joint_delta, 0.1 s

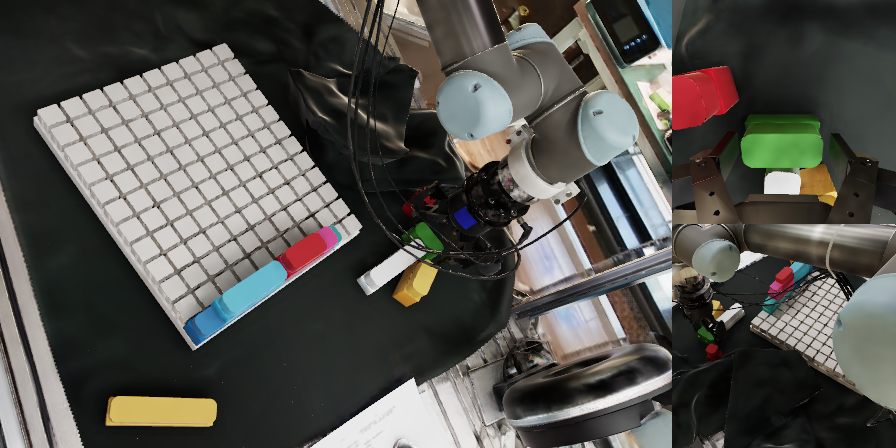R joints 11 -59 76 -107 -90 -95, 659 228 29, 0 0 -100, 96 29 0, 78. Camera 775 -386 768, -21 52 -83, 40 82 41

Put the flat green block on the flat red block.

R501505512485500501501
